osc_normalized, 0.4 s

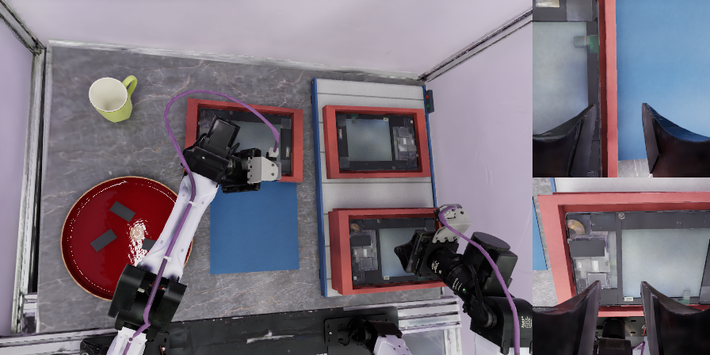R 240 -323 226, 48 1 -87, 1 -100 0, 39. L 417 26 76, -6 -74 -67, -100 3 5, 45. Camera 307 171 900, 13 -23 -96, -1 -97 23

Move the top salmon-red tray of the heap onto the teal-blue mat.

[0.000, 0.000, 0.000, 0.000, 0.000, 0.000, 0.05, -0.013, 0.000, -0.179, -0.001, 0.002, 0.005, -0.08]
